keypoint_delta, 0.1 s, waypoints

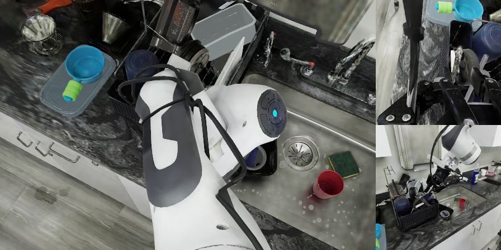R -57 732 361, -53 75 39, 41 -18 89, 28. Camera 1000, 0 92 40, 100 0 0

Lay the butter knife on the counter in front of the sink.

R495494500500497511503502500
